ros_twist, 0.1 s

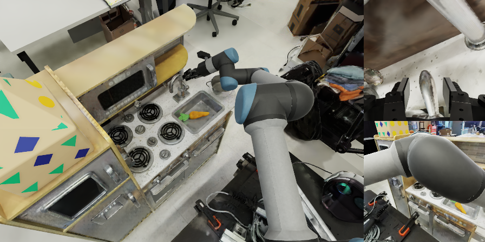R 896 -264 145, 58 51 -64, -2 -78 -63, 36. Camera 270 288 1006, 41 -35 -84, -64 -77 0

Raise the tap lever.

twist: {linear: {x: 0.021, y: 0.023, z: -0.025}, angular: {x: -0.06, y: -0.06, z: 0.07}}
gripper: {position: 0.035}
